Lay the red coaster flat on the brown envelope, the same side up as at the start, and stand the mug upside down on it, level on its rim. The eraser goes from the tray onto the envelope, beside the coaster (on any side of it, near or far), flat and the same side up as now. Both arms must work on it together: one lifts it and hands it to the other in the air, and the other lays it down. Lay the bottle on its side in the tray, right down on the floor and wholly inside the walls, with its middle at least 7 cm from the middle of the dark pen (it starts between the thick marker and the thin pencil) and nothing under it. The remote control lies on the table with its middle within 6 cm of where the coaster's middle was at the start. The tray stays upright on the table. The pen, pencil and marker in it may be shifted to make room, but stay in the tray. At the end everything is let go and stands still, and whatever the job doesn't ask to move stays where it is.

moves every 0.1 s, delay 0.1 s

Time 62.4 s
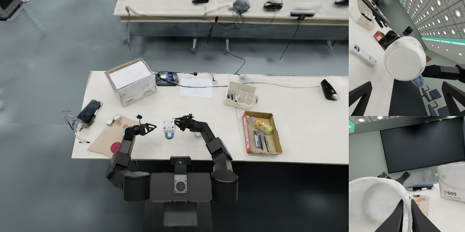C561 R501783404407465512506519598010e589788341 L472788392599486507492418444099e408789315

R496505498498499504491 L512494500
R496505500497500502491 L507496500
R496502500497500502491 L504497501
R496503499498500502491 L504497501
R496503499 L504497501
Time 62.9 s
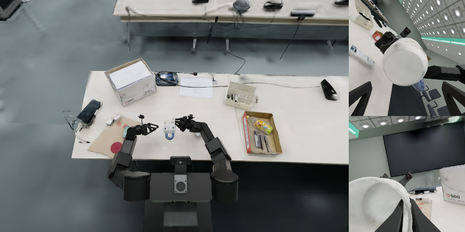C561 R501783404408462511504520598010e587789341 L475788392599485506491418443099e409790316

R496504499 L504497501
R496503499 L504497501
R497502499 L502498500
R499502499
hold
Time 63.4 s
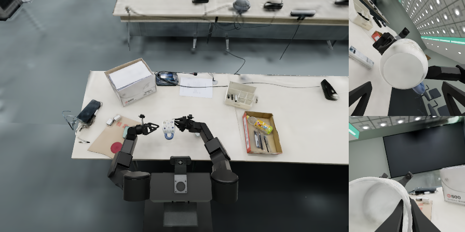C561 R500784404409461511504520598010e586789341 L476787392599485505491419443099e409790316

hold
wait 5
L505501501500499499500
L511501502
L518500502500500498500
L522500502500500497500
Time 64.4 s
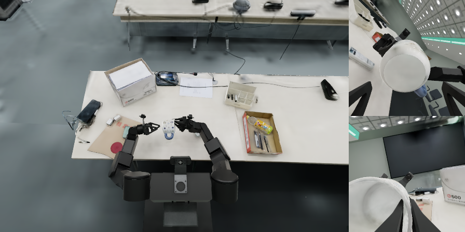C561 R500784404409460512504521598010e586789341 L479787392599485506491419442099e411791317

L522498502
L520497501
L511496501
L509496501
L509497502
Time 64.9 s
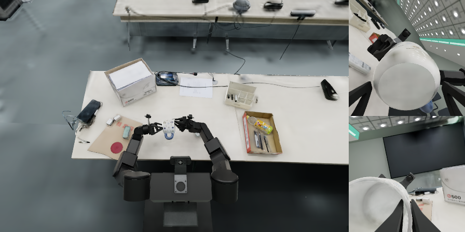C561 R500784404409460512504521598010e586789341 L487787393598483506490419442099e416794318

L510496500
L509497500
L506497501
L506498501
L507497501
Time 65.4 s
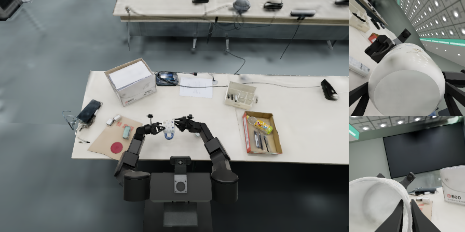C561 R500784404409460512504521598010e586789341 L491787393598483506489419442099e417794319

L508497501
L505497501e507504500
L502498501500500500483e506504499
L499497502501499499483
L497498502500499499489
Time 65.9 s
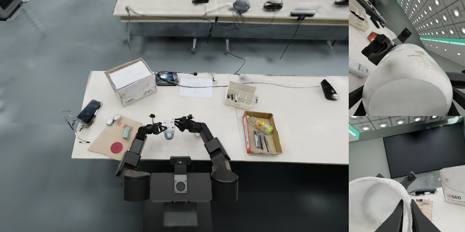C561 R500784404409460512503521598010e586789341 L494786393598483505489419443094e420795319

L497499502500498499489
L497499502500498499489
L497499501
L497499501
L497499501
